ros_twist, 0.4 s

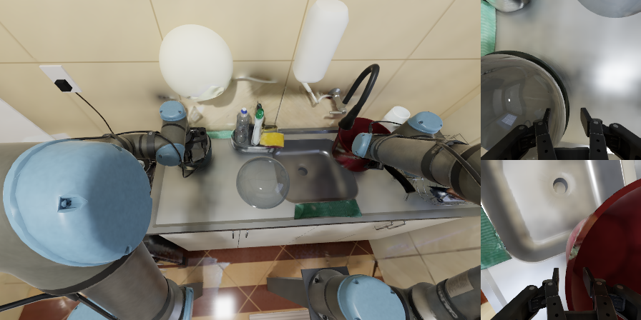R 479 -613 132, 15 -5 -99, 94 -30 16, 40. L 535 180 120, 5 0 -100, -99 -14 -5, 49. Camera 76 1 852, 52 -5 -85, -6 -100 3

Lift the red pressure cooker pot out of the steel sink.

right_twist: {linear: {x: 0.003, y: -0.002, z: -0.014}, angular: {x: 0.00, y: -0.01, z: 0.00}}
right_gripper: {position: 0.039}
left_twist: {linear: {x: 0.002, y: 0.000, z: -0.044}, angular: {x: 0.00, y: -0.01, z: 0.00}}
left_gripper: {position: 0.040}
